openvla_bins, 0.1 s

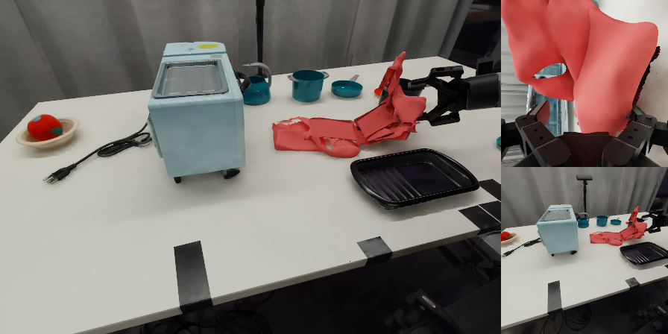R 410 -166 651, -83 2 56, 39 73 56, 85. Camera 405, -3 -78 -63

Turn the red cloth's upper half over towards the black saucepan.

130 132 128 129 135 125 255
